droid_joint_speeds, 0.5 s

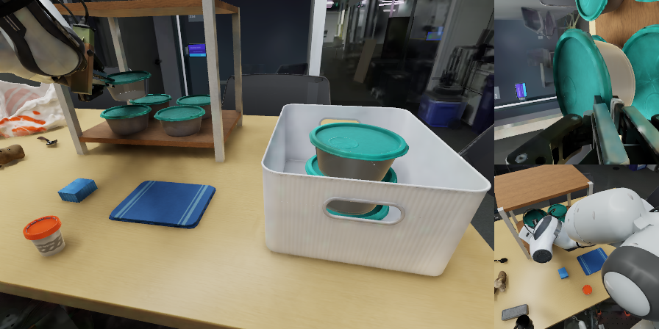R joints 16 13 26 -119 -129 152 46, 558 457 212, 86 32 -39, -37 -12 -92, 13. Camera 174 -316 338, 71 54 -46, 59 -80 -2

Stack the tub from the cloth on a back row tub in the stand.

[0.02, 0.44, -0.04, 0.55, 0.07, 0.10, -0.29, 1.00]
